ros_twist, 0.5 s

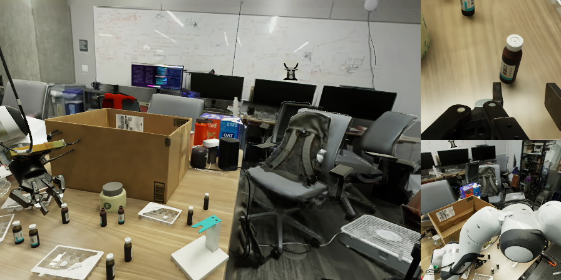R 475 241 43, -19 -76 -62, -97 23 2, 38. Camera 27 -302 449, 95 17 -27, 20 -97 9

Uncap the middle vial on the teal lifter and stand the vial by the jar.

twist: {linear: {x: 0.002, y: -0.001, z: 0.000}, angular: {x: 0.00, y: 0.01, z: 0.00}}
gripper: {position: 0.038}
